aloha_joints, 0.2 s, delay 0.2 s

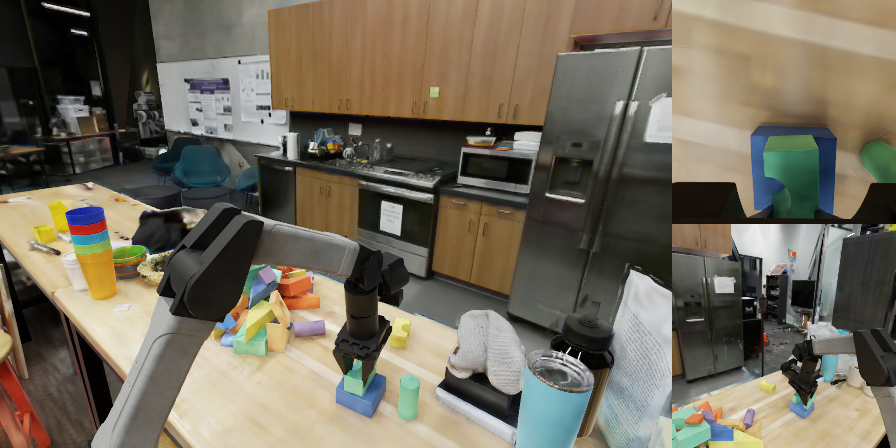R joints -25 121 98 -57 -5 -24, 372 -172 61, 20 1 -98, 0 -100 -1, 28. Camera -136 -382 556, 85 42 -33, 45 -89 1
[-0.428, 2.108, 1.708, -0.987, -0.091, -0.414, 0.38]

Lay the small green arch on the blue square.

[-0.427, 2.102, 1.719, -1.003, -0.089, -0.413, 0.93]
